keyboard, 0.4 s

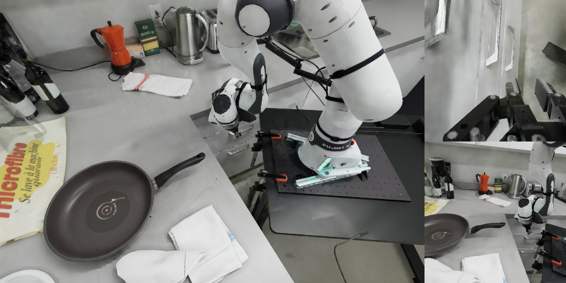R 113 806 738, 24 88 42, 48 27 -83, 26. Camera 1100, 0 77 64, 100 0 0

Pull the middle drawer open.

> d6 f49 w26 i7 e3 j2
